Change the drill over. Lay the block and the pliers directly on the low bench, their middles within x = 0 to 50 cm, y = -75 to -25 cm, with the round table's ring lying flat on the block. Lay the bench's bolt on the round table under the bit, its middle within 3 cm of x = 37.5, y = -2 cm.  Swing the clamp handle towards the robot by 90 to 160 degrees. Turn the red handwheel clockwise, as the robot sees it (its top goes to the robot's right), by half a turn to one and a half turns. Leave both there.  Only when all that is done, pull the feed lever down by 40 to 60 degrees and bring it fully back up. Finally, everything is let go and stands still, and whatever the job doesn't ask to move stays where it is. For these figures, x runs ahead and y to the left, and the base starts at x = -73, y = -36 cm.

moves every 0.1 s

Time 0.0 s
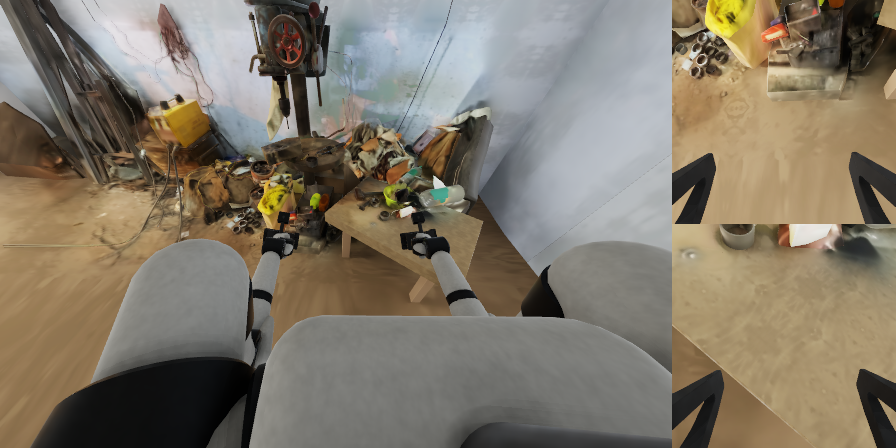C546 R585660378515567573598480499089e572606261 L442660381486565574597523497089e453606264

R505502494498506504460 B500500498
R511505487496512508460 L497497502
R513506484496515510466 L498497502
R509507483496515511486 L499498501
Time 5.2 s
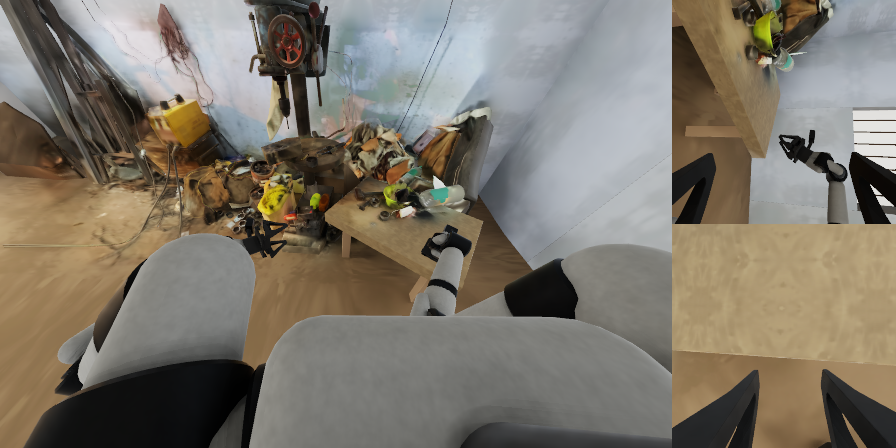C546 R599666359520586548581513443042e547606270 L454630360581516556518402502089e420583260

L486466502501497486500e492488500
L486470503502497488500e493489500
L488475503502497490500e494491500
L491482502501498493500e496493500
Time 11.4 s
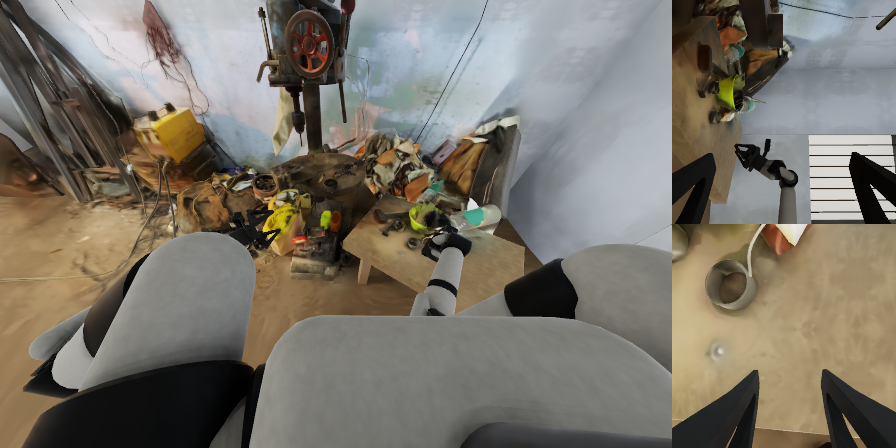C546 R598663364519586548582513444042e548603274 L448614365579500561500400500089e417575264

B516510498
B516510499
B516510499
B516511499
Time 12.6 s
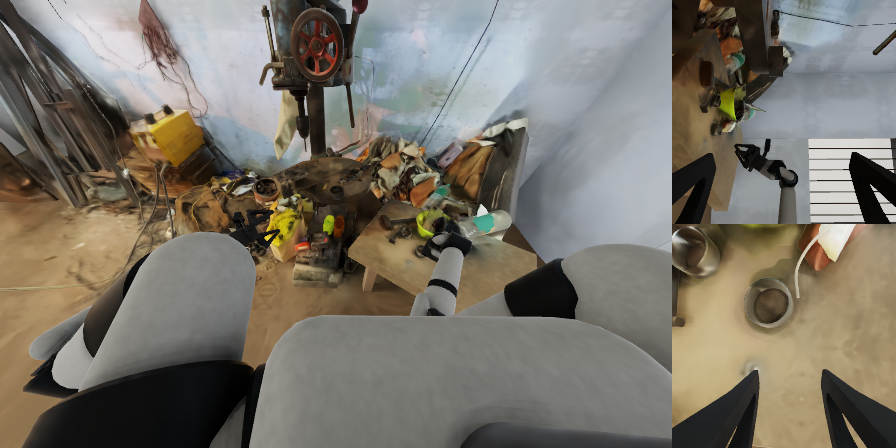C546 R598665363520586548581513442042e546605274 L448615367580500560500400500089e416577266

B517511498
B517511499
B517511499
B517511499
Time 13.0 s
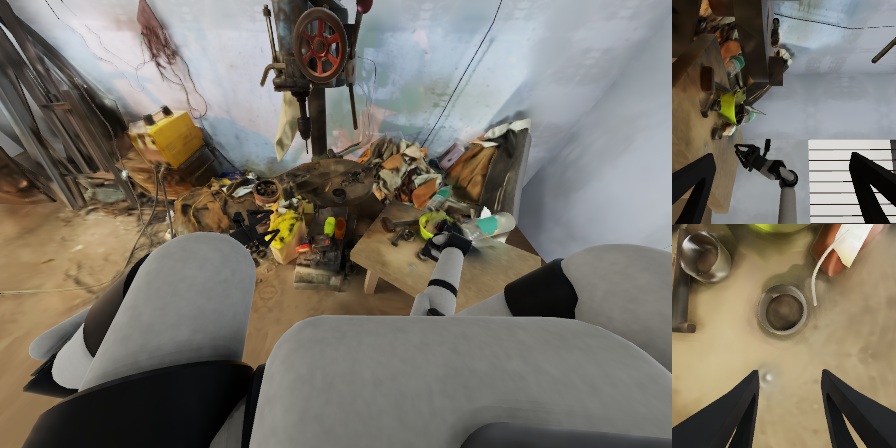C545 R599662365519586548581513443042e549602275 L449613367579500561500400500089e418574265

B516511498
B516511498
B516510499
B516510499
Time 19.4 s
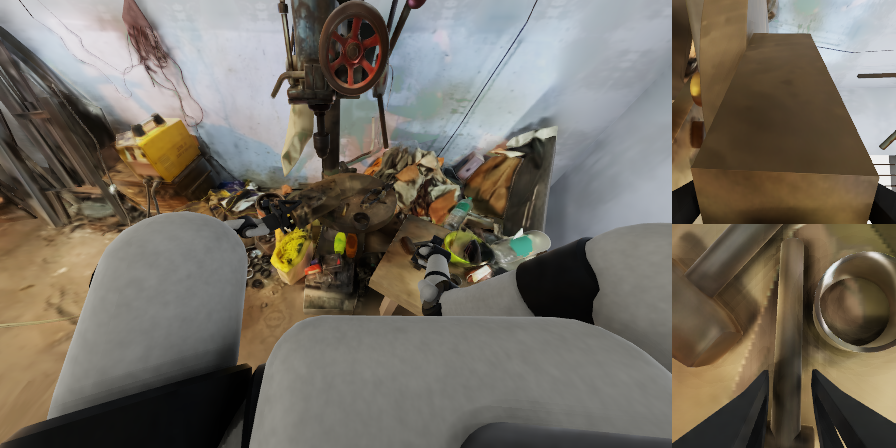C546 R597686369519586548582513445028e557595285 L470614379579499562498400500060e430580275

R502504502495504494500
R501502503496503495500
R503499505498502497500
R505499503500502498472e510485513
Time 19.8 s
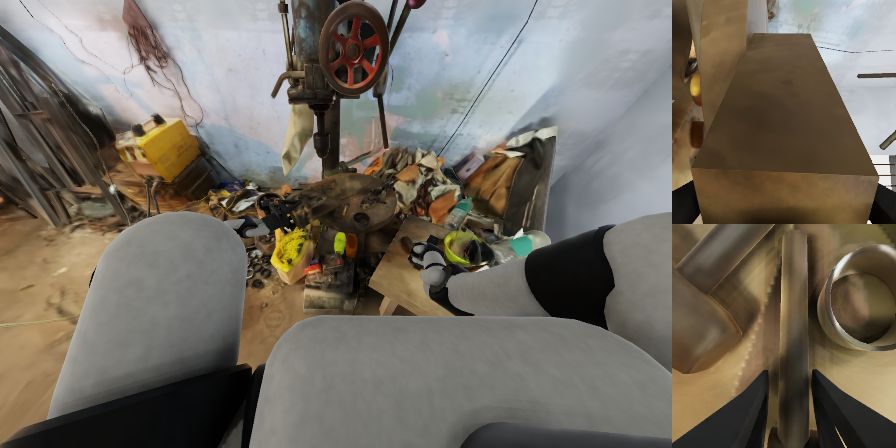C546 R597687371526586544581506442024e561590291 L470614380579499562498400500060e430580275

R500500500500500500472
R500500500500500500483
R500502498500501500482
R499500500500501500482
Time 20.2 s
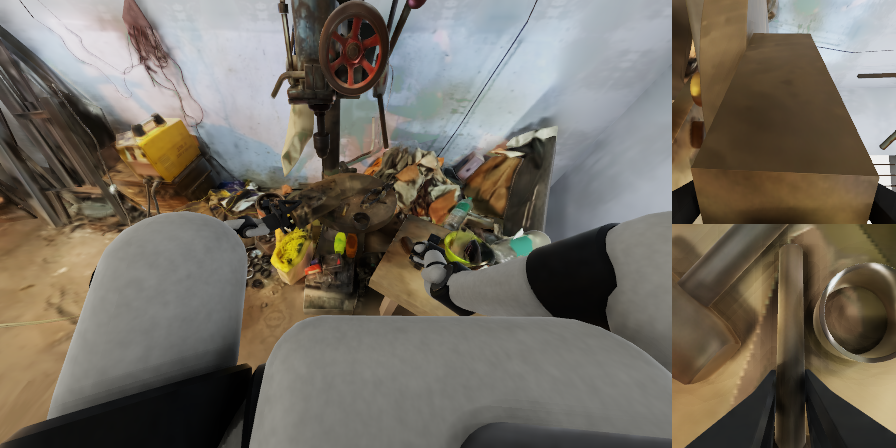C546 R598687371526586545581505442019e561589291 L470614380579499562498400500060e430580275

hold
R498496500 L500496500
R497493498 L500493500
R494484496 L500489500
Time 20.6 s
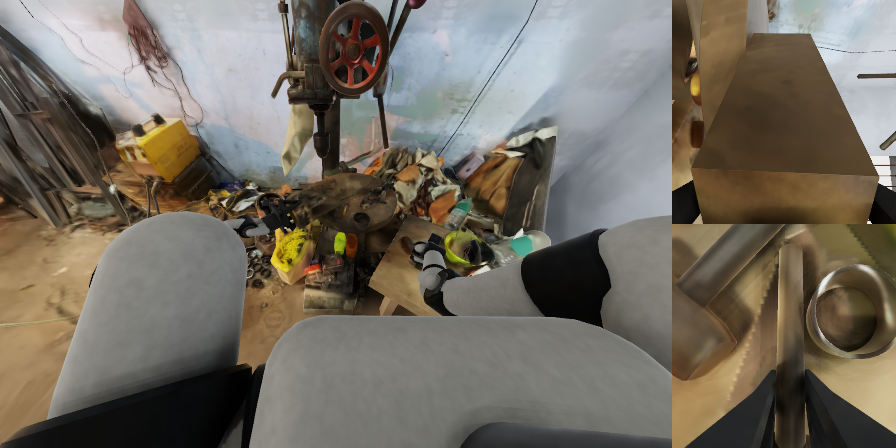C546 R599685370527586544581504442019e556593288 L470613379579500562499400501060e430580274

R489479493 L502484500
R489473494 L502479500
R487472495e466505488 L501474501
R491483497e478500496 L501477502502500498490
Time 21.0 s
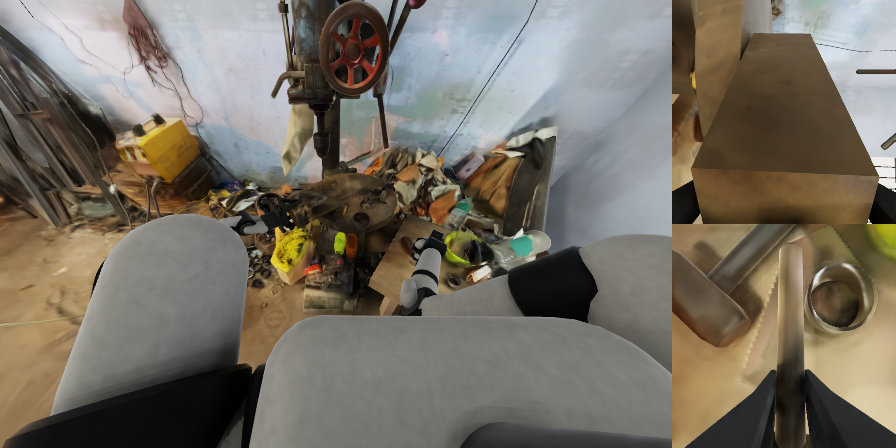C546 R595676367527586543581503442019e545598282 L470611378579504561502400504060e428579273

R495494501 L501480504503500497490
R498499502 L501482505504500497490
L502482505504500496490
R501498502 L501482505504500496490
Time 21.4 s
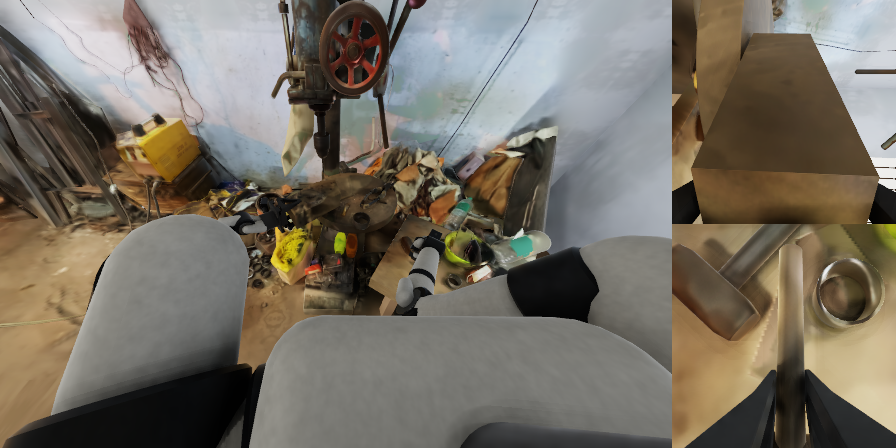C546 R593675367526586543581504442019e543597282 L469611378579504561502400505060e427579272

R501498501 L501482505504500497490
R501498502 L501482505504499497490
R501498502 L501484505503500497490
R501498501 L500489504502500498490
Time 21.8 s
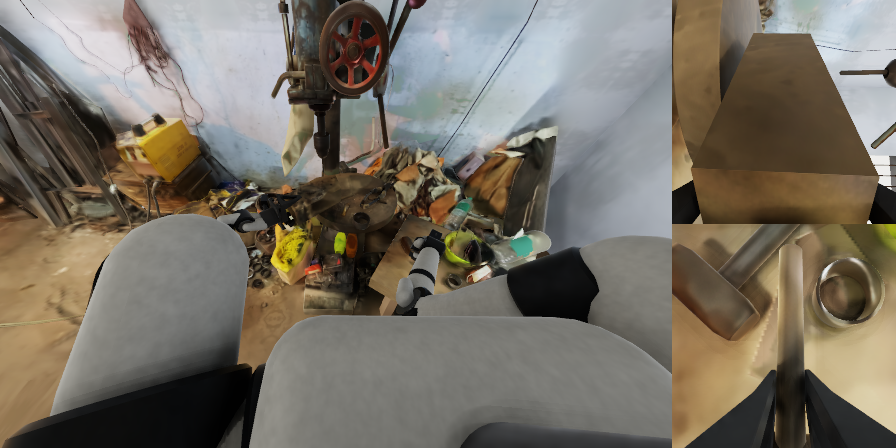C546 R593675366526586543581505442019e543597282 L470607379579501561499400502060e427579272

R501498502 L499497502
R501498502
R501498502
hold
hold
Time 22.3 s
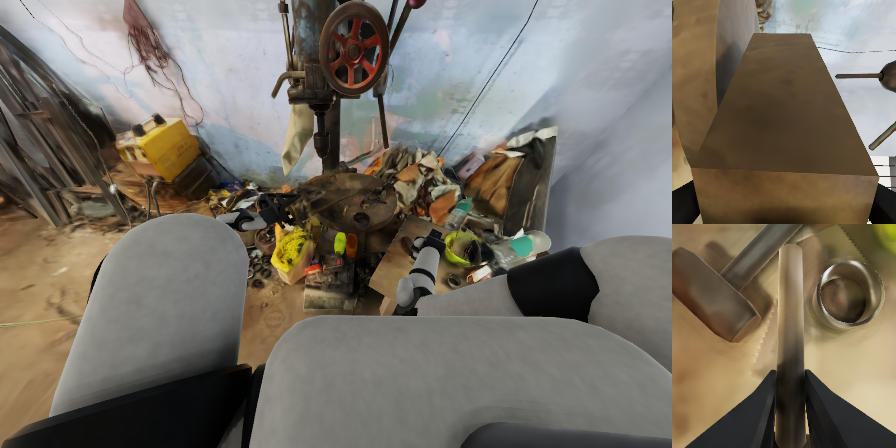C546 R594675367526586544581505442019e543597282 L469607379579500561499400501060e427578273

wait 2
R503491503502495499490 L513499492
R507481505503490498490 L526496484501501499490
R511476504503488496490 L534497479501502499490
R508488498500492496490 L520504485
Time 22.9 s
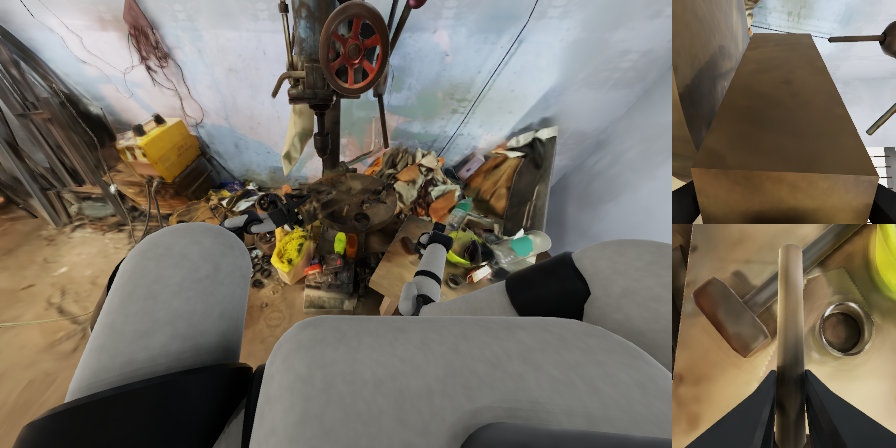C546 R596667370523583551587506451019e544600279 L479603374580497559497400498060e426581268

R507490497500492496490 L517505486499501501490e504514487
R506486499501490497490 L522501485e506517485
R510481501502488496490 L532496482501502499490
R509487500501492496490 L524499486
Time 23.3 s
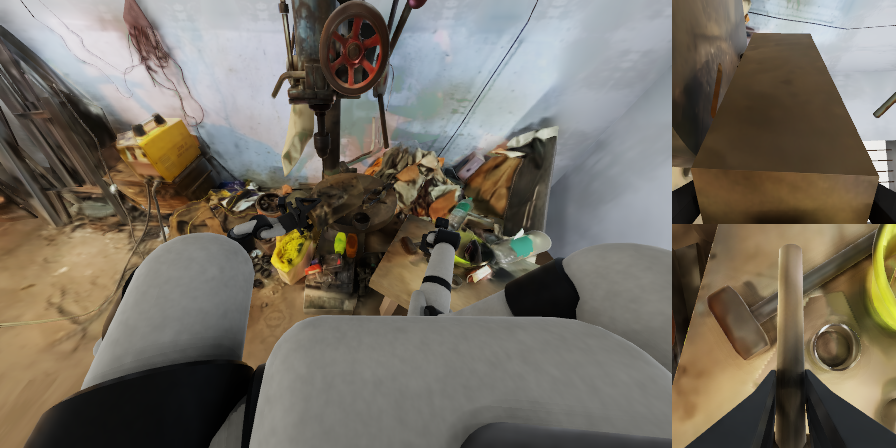C546 R599660372519580556593503464019e550603274 L490602367582496557497400498060e428586262

R508487500501492496490 L521501488
R506486500501490497490 L524501486500499501490
R509480502502488496490 L533499479501502499490e512518485
R510486500501492496490 L524503484e513516489
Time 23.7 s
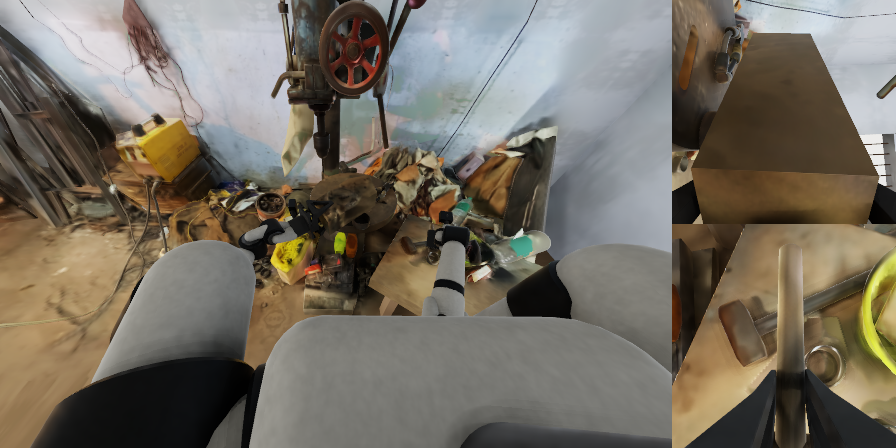C546 R601653373514578561597500477019e557605270 L499600362583494556495400496060e430590257

R508488500501492496490 L522505487500501501490
R506486501501490496490 L526502485
R509479502502489496490 L535499480501502500490
R509485501501493497490 L525501485
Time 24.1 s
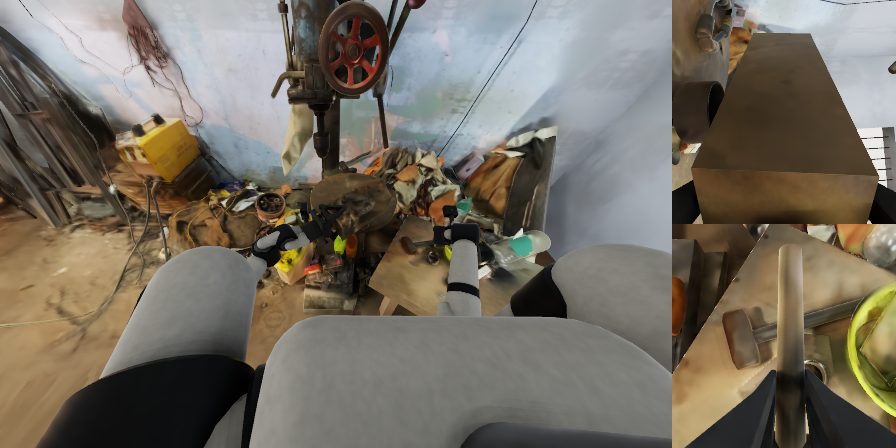C546 R604646375510576565599496490019e565605268 L510600355584493554494400495060e434594254

R507486502501492497490 L523505487
R505483504502489497490 L526505486501499501490e515513490
R508476505504488495490 L536502479e518515488
R508481505503492496490 L527503483500502499490
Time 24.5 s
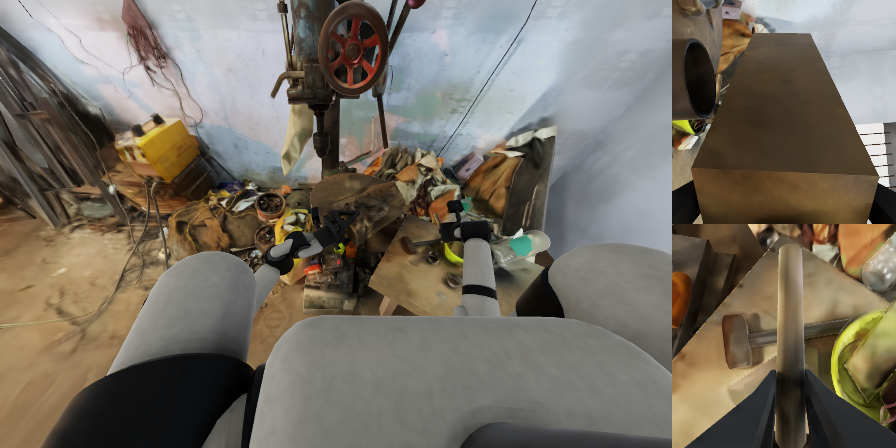C546 R607641376504574567600493502019e572605265 L518600351584492554495400494060e438598251

R505483505502492497490 L524505486
R504481505503489497490 L525505487502500502490
R505476506504487496490 L534504481
R504480505503492497490 L527503483
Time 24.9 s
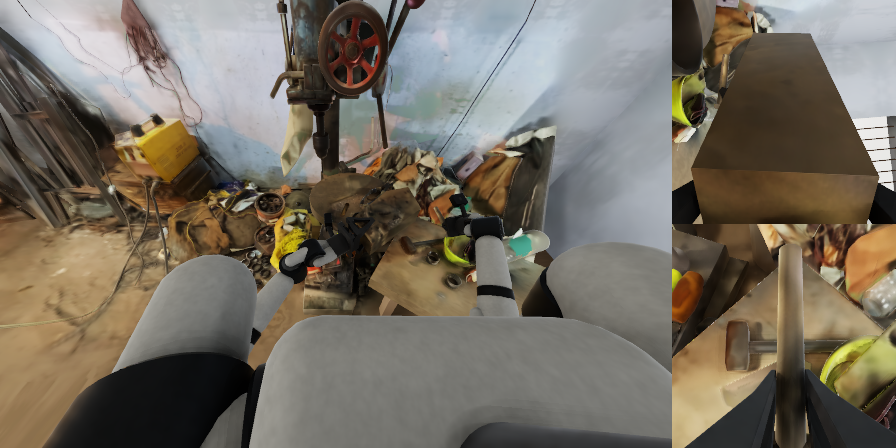C546 R608634378496572570598489517019e580603264 L529602344585492552494400493060e442601248

R504482504502493497490 L524506486
R503480505503490496490 L526510487501499500490
R503475507504488495490 L533511482
R504480505503492496490 L527508483
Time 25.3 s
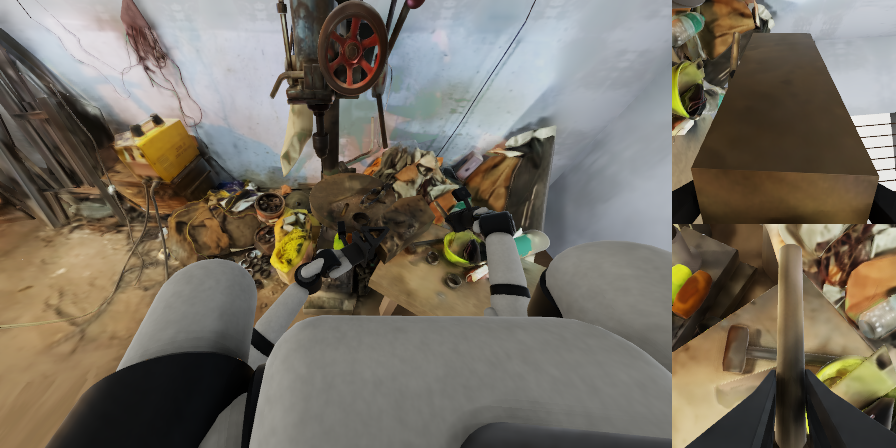C546 R608627380490570571594484529019e586600263 L539605338585492552495400493060e447604245

R500481505502492497490e516491499 L523511487500499499490
R496480505502490497490 L523516490502497500490
R495476507503488495490 L529521485e517506491
R495481506503491496490 L524515484
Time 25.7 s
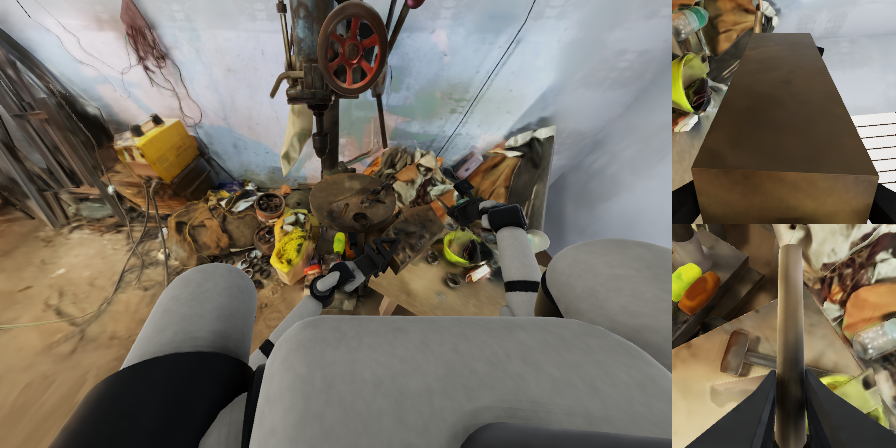C546 R608620382484569571589479540019e591597263 L548612333584492553496400493060e452606242

R489484506502491497490 L517517490499499499490
R482484506502489496490 L513523496500496499490
R477478507502487495490 L517532493499496500490
R486481506502492497490 L515523490
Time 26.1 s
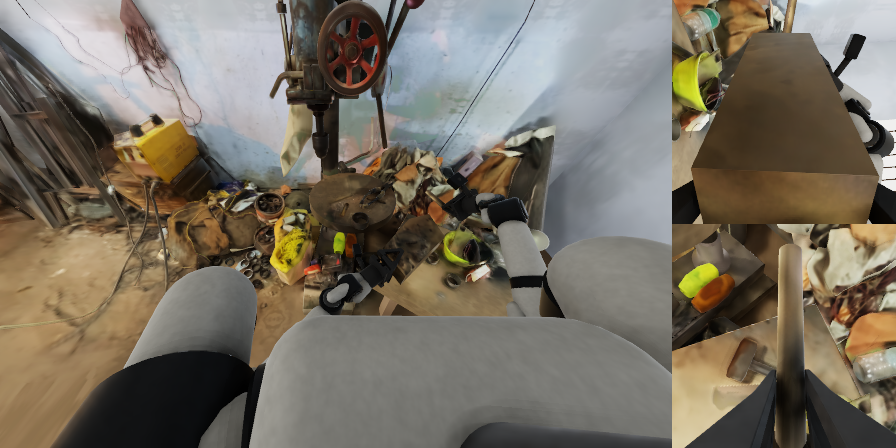C546 R601614384477568569581475553019e595594264 L551623332582494557497400495060e457607241

R482486505502494497490 L511521493499498500490
R472491504501494496490 L506523500501496499490
R462490505501492496490 L504533500500495500490
R478490505501495497490 L505526496
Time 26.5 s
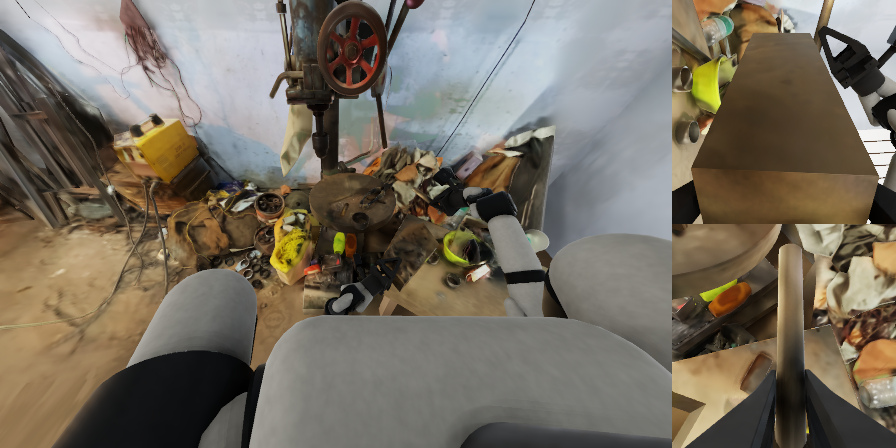C546 R588611385471569567574472561019e595593266 L551635333579495561497400496060e460609240

R483492504501498496490 L505523497499498501490
R475496503500498496490 L505524500500497500490
R461497503500496497490 L504531502499496500490
R476496504 L505524498
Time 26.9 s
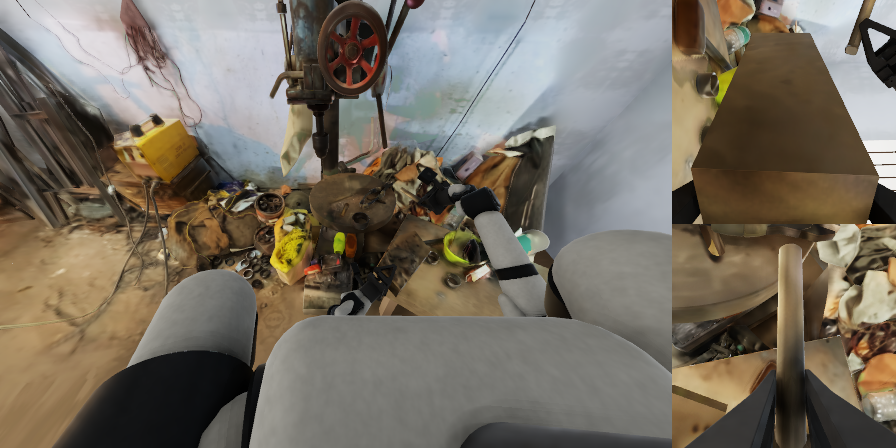C546 R577611386471571564569470565019e595592268 L550647334576498565498400499060e463609240

R479493505502499498490 L506515497500499500490
R476493506502499496490 L508509498502499499490
R462494505501496497490e497494513 L507513499501498500490
R474494504 L507510497
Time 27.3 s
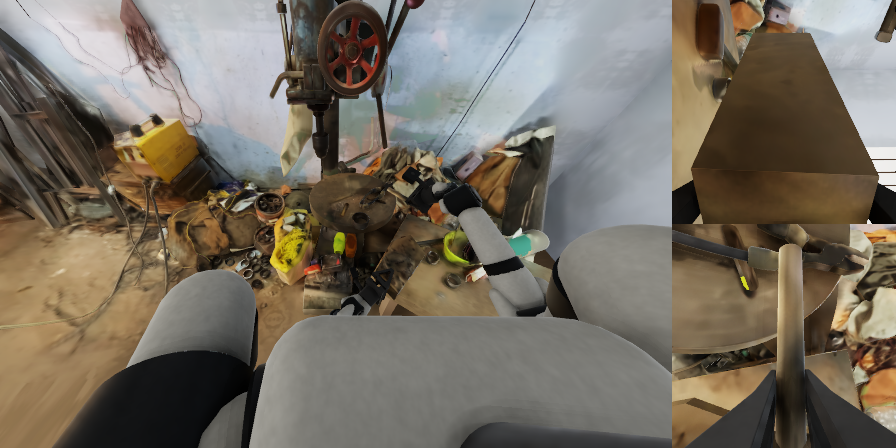C546 R565611387470572563565467568019e593591272 L549653334574499568498400500060e466610241

R479492505501499498490 L507509497
R475494505501499497490 L507510498501500500490
R462495505500496497490 L507515498500499501490
R476497504 L507509498
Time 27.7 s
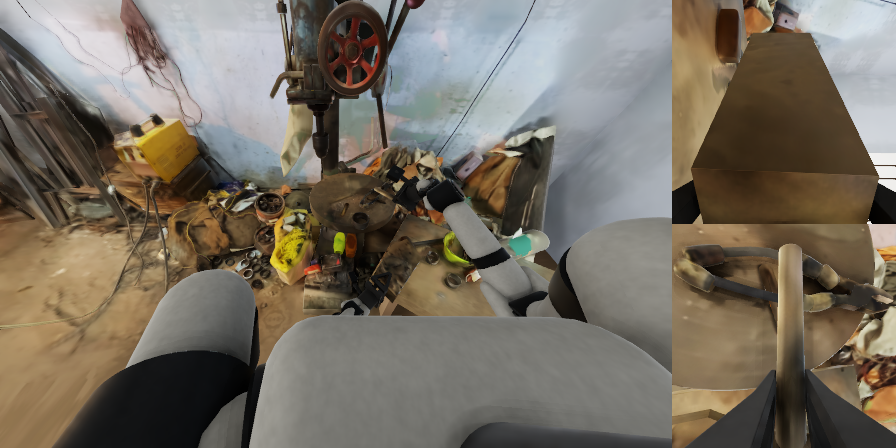C546 R553610387469573561561466572019e591589277 L549659334572501569499400502060e468610242

R479494506501499498490 L507507499
R476496507501499497490 L508509499502500500490
R463496506501497498490 L508513499
R475495505 L508508497
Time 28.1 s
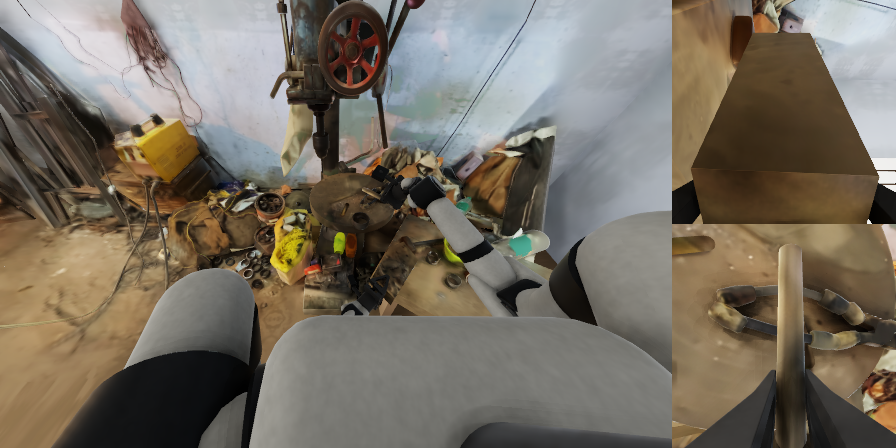C546 R542610388469575559557465574019e587587281 L548665334571501571499400502060e471611244

R478494506501499498490 L509507498501500500490
R475495507501499496490 L508508500
R462495505501497497490 L508512499501500501490
R473495504 L509507497
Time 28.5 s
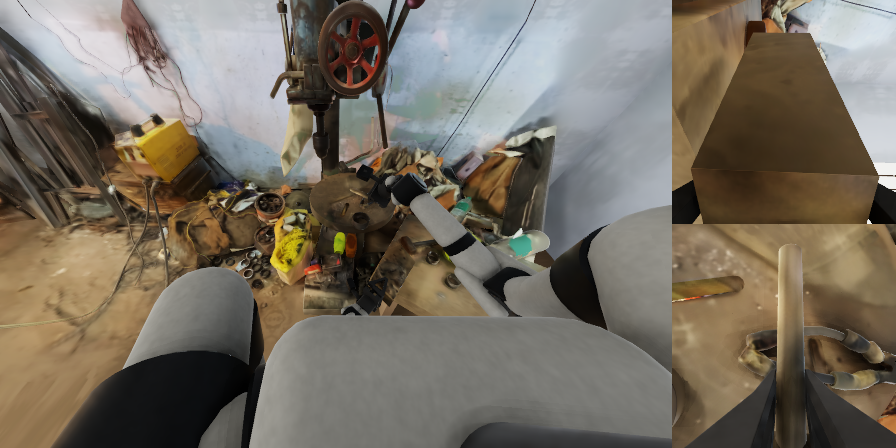C546 R531609389469576557553464577019e583585286 L548670335569502572500400504060e473611246

R476494506501498498490 L510505498
R474495507501499497490 L510505499
R463494506501497497490 L509507499
R471493504 L509504498
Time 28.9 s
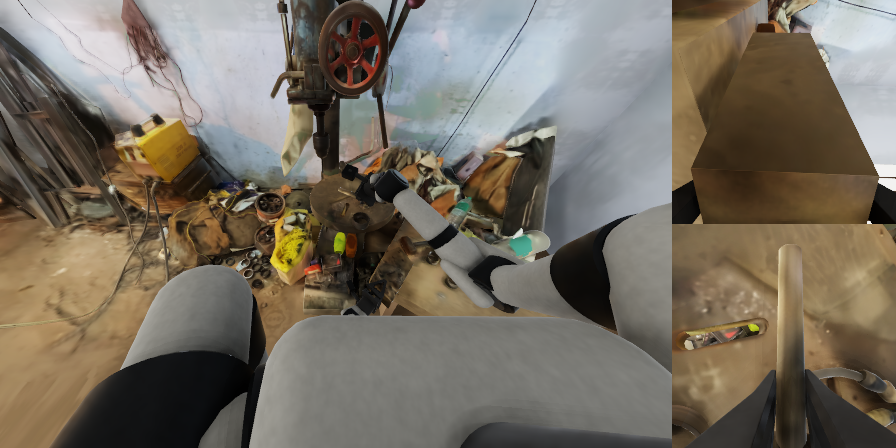C546 R521610390470577555549463579019e577583291 L548674335569502573500400503060e475611248

R475492506501498498490 L510504497
R473494507501499497490 L511505498
R462495506501497497490 L511508498
R470494503 L511504497
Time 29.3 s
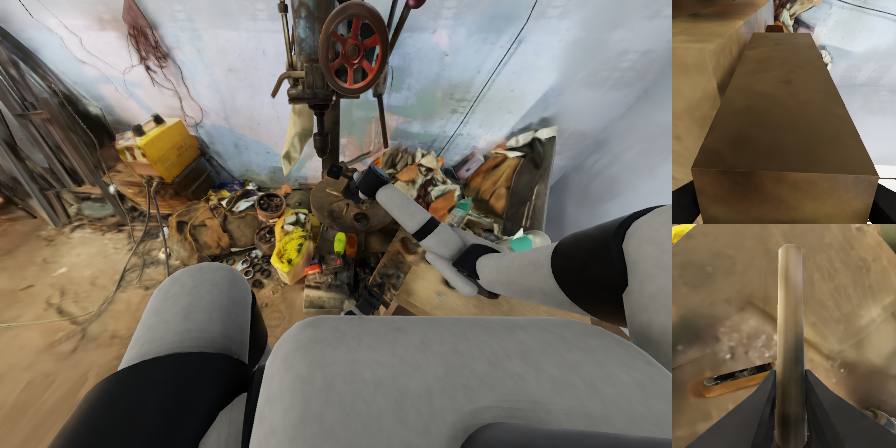C546 R508609391470579553544462581019e569579296 L547678335569503573500400504060e477610252

R474497507502498499490 L511500497
R475502511501499498490 L510499498
R470505508500498498490 L510501498
R472501505 L510501497
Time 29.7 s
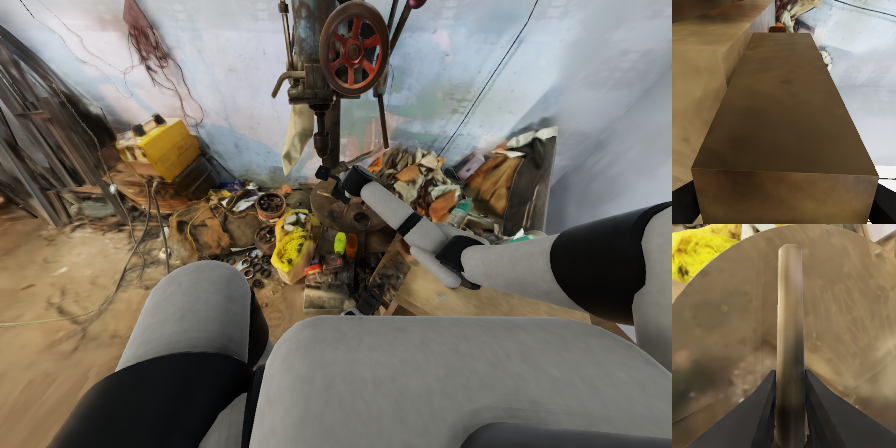C546 R500612394471580552541462583019e562577299 L547680335568502573499400503060e478610254

R481501508503498500490 L511500496
R491505509 L510501496
R497509509 L510501495
R498508507 L510502495
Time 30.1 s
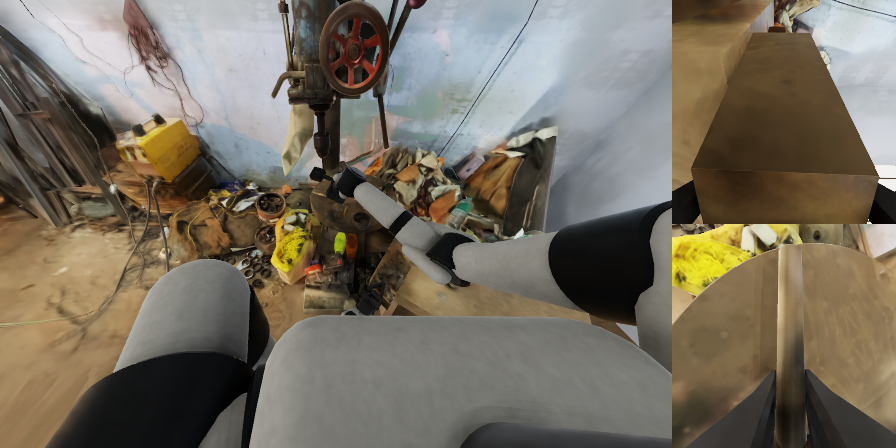C546 R496614396470580552539460583019e557576300 L548680336568501573499400502060e479610256

R496507504 L509502495
R495505504 L509502495
R496505505 L509503494
R497506504 L509503493
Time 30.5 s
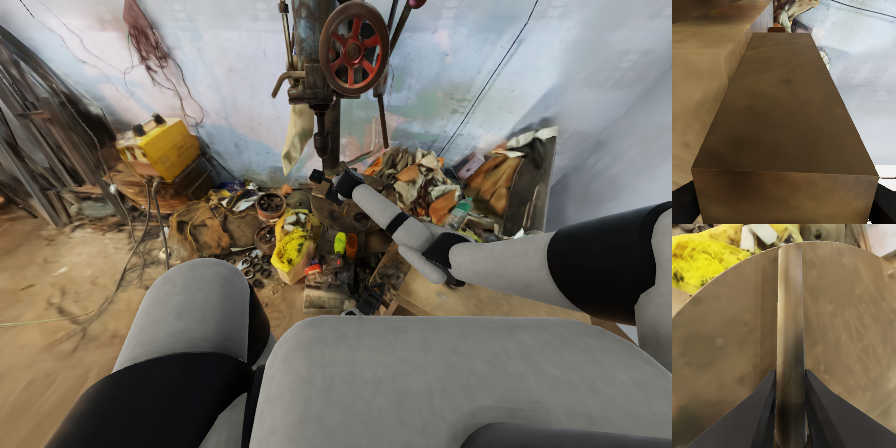C546 R495617398470580552539460583019e555576300 L548681336568500573498400502060e480609257

R496505503 L509503493
R497503503501501500518 L508503493500502501531
R498501501500501500518 L508503493500502501531
R498501500500501500517 L509503493500502502528
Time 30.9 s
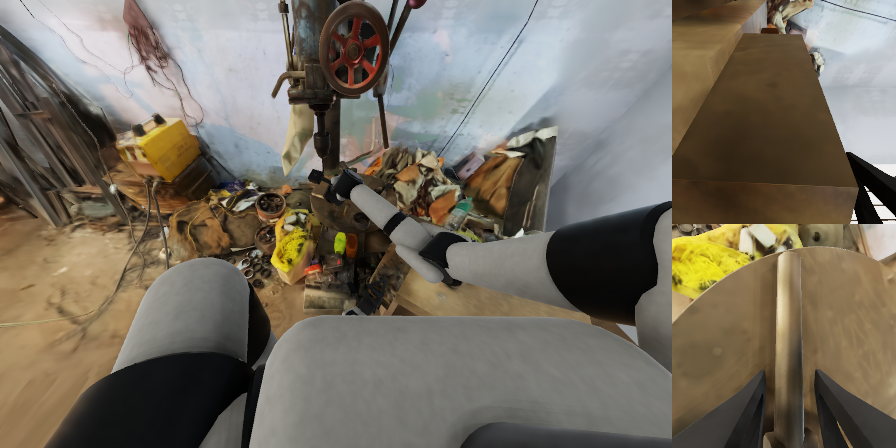C546 R494617399470579553540460582034e554576300 L549679337568497573497400499085e481609257

R500502500 L508508490498503503508
R500502500 L503511488497502503500
R502503500 L501509491497501502500
R501503499 L502505494
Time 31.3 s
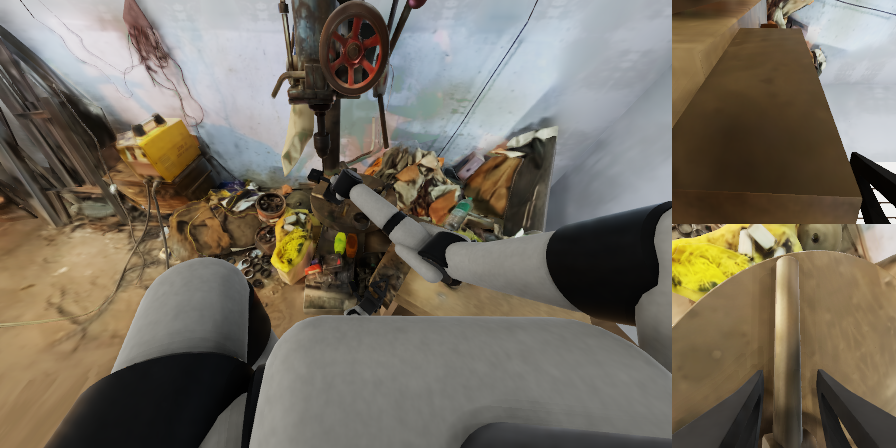C546 R494617399470579554540459582035e554576300 L550679337569499573498400500089e481609258

R501503499 L501504495
L500503497
hold
hold
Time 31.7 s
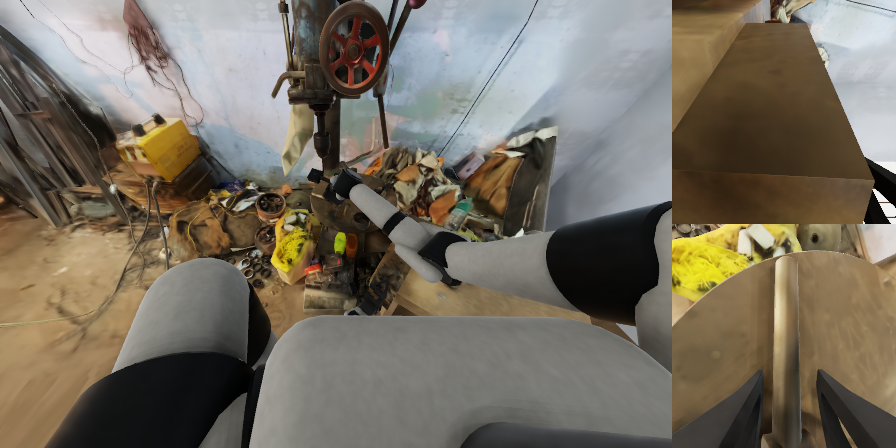C546 R494617399470579554540459582035e554576300 L551680336569500572499400501089e481609257

hold
R504488493 L491502491
R508475487 L483504482
R506474487 L482507481
R508481485499495503540 L479506477
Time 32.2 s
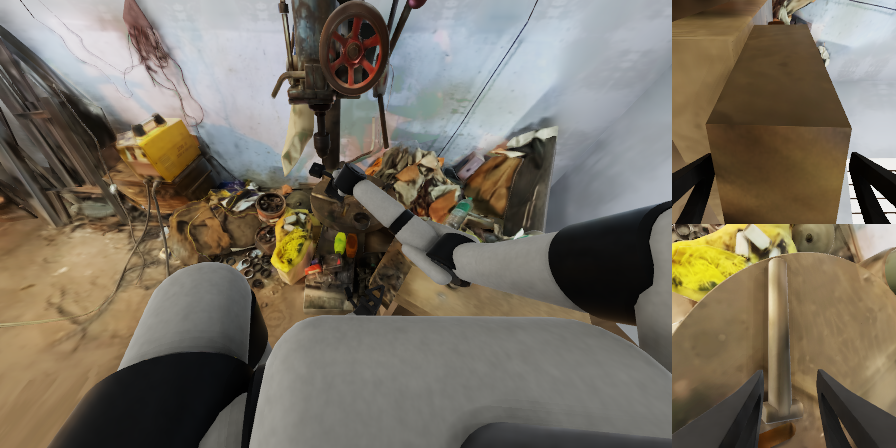C546 R496609395470578554541459582042e559577299 L545681331569500572500400500089e476610251

R510487478497493506540 L477500476
R513489478496493506540 L476500475
R513500477494492507522 L471499479
R514505478494491508511 L469490487
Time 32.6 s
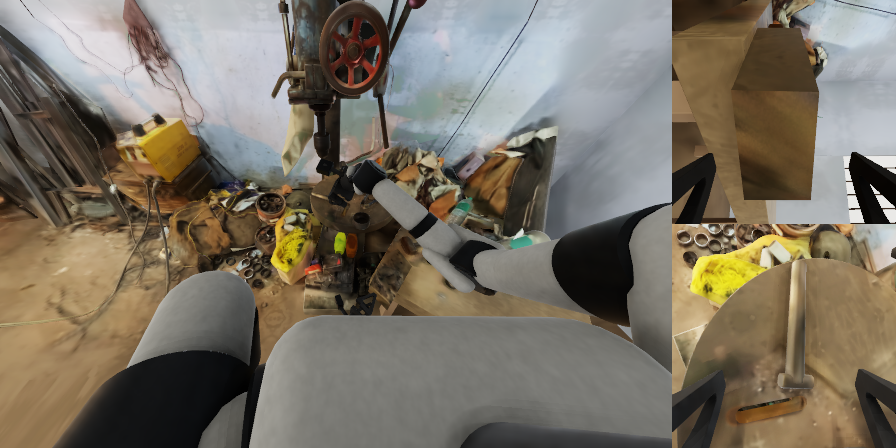C546 R500604388457577547536466587088e570579296 L535679323569500572500400500089e467610241

R513507478494490508500 L467487494
R516507476493491508500 L468486502
R520502476494492509500 L470484510
R524501477494492509500 L469483515
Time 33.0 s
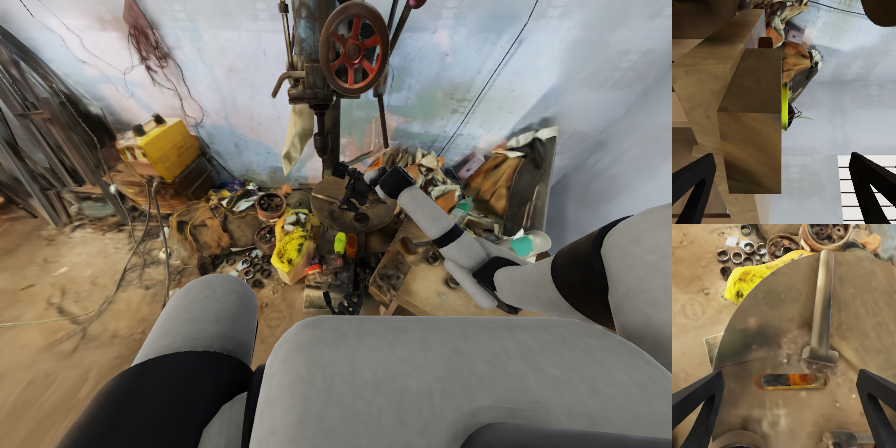C546 R507604380443574536529477593089e580583290 L524673324570500572499400500089e457608236

R516504482495494505500 L478488511
R518503482494495505500 L479488511
R522496479493494507500 L475484514
R531494478493495507500 L469479518
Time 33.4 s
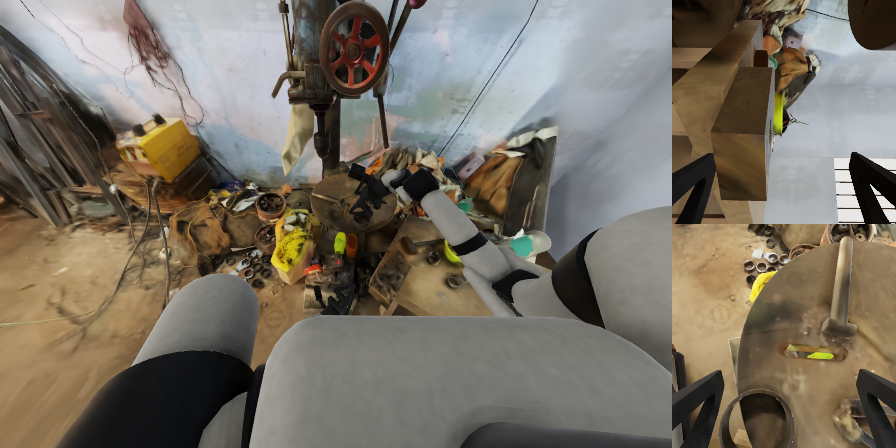C546 R517603374435571527525487596089e587585284 L515668328569500572499400502089e451606236

R522500484495497504500 L476485514
R518500482495496504500 L479486512501500501460
R522496480494495506500 L476484514501500501460
R533493481494496505500 L471480516502500501460
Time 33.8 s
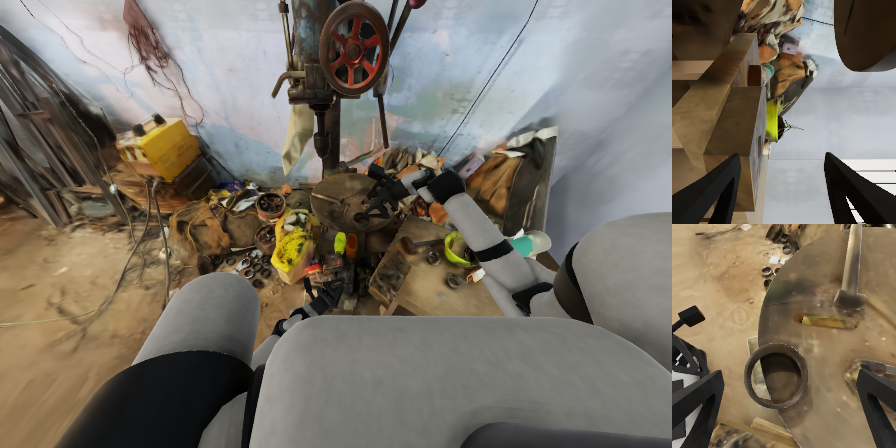C546 R525602369430568520523495597089e593586279 L508663332570501572500400501056e446604236

R522498485495497503500e517495488 L476486514502499501475
R505500489498497501500 L479485513502500501491
R497500494 L476483513502500501500
R495499496 L472479515502500502500
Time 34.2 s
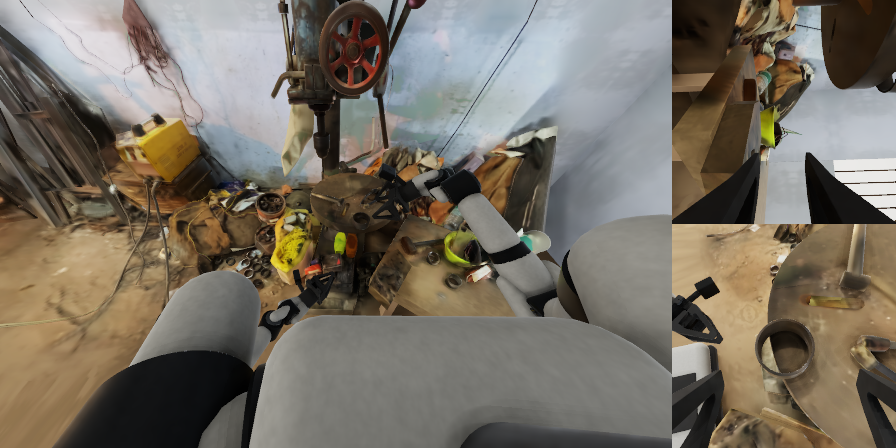C546 R532602366428567516522500598089e597585276 L498658336570500572502400498030e440601237

R496499496 L476485514
R497499497 L479484514502500502500
R497499497 L476482514503499502500
R498499497 L473480514503499502500
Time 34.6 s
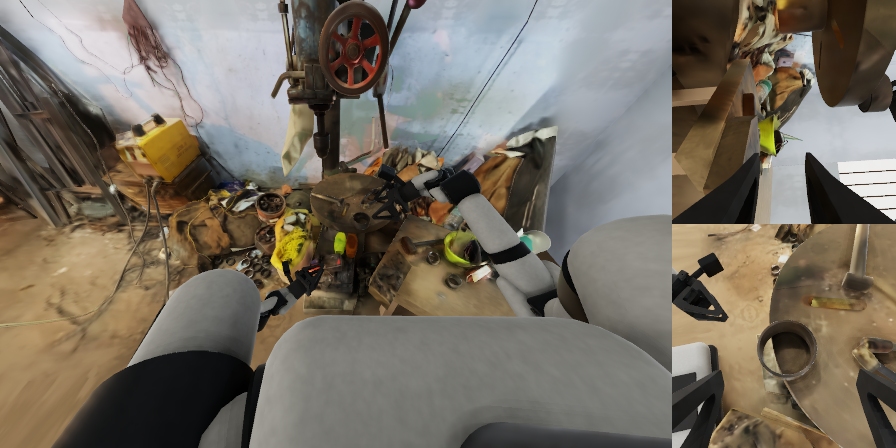C546 R531602365428568516521500598089e597584276 L489652341569501572507400495030e435598239

R498499498 L478484513503499502500
L484487510
L486487509502500500500
L486487509
